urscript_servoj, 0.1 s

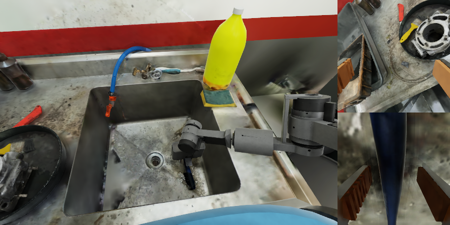R joints -32 90 -53 -121 -68 62, 401 -166 20, 0 0 -100, 5 100 0, 40. L joints -102 11 -113 -129 135 -7, 209 487 652, 64 3 -77, -50 -74 -45, 68. Base. Head -11 52. Camera 107 -10 781, 62 -14 -78, -19 -98 2
servoj([-0.5537, 1.5631, -0.9264, -2.1184, -1.1912, 1.0750]) # right
rq_move(104) # right
servoj([-1.7850, 0.1918, -1.9727, -2.2501, 2.3568, -0.1298]) # left
rq_move(0) # left
set_base([0.000, 0.000, 0.0000])
set_head([-0.2004, 0.8991])

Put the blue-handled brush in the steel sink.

servoj([-0.5189, 1.5283, -1.0124, -2.1010, -1.2315, 1.1077]) # right
rq_move(107) # right
set_base([0.000, 0.000, -0.0001])
set_head([-0.1992, 0.8978])
